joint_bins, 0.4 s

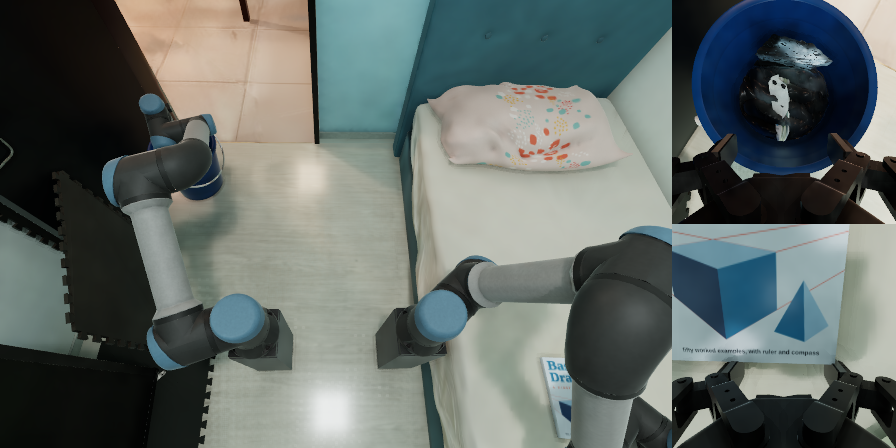R joints -320 -69 124 -152 -88 -136, -298 -687 485, -8 -11 -99, -6 -99 12, 76. L joints -161 -24 53 -137 -87 -9, 804 676 407, 26 14 -96, 46 -89 0, 85. Camera -180 34 1493, 47 -3 -88, -2 -100 2

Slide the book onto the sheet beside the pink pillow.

166 120 139 135 117 128 230 128 128 128 128 128 128 255
